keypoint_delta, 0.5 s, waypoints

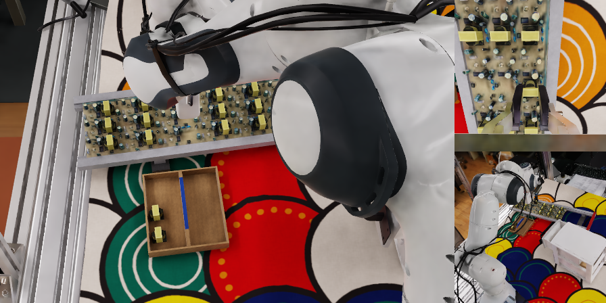R -62 815 644, -3 99 10, -17 -11 98, 17. Camera 892, 2 84 54, 100 -2 0

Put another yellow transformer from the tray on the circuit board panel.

R500507501499499509501500496
